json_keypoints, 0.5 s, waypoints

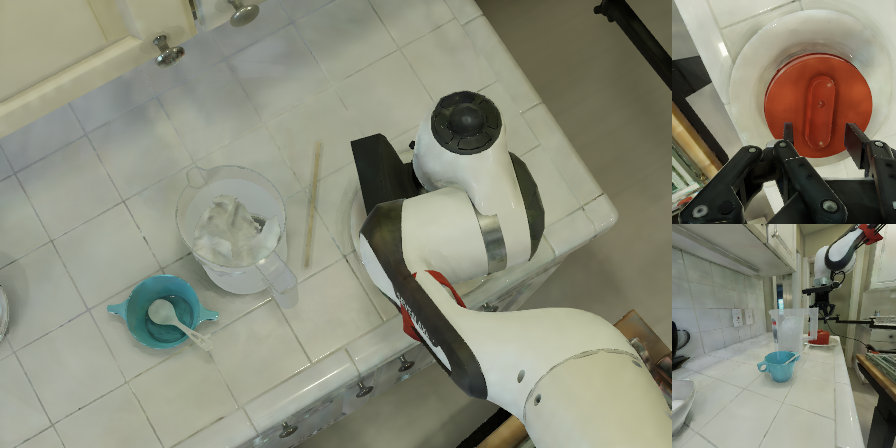R 373 -149 130, 0 -1 -100, 86 -51 0, 48. Camera 193 181 1492, 18 -16 -97, -67 -74 0
{"arm": {"points": [373.3, -148.5, 250.2, 344.2, -131.8, 130.1, 402.7, -166.6, 130.4]}}

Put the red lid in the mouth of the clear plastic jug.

{"arm": {"points": [382.0, -153.1, 199.8, 353.1, -134.8, 79.8, 410.9, -170.6, 79.7]}}
